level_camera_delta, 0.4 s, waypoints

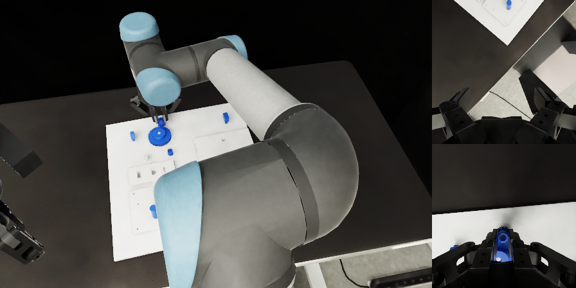R -158 712 583, 0 100 1, 99 -1 13, 14. L -278 447 165, -1 100 2, 79 2 -61, 85. Camera 756, -1 82 57, 100 1 0

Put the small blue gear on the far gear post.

R500507500500500500486 L500500500
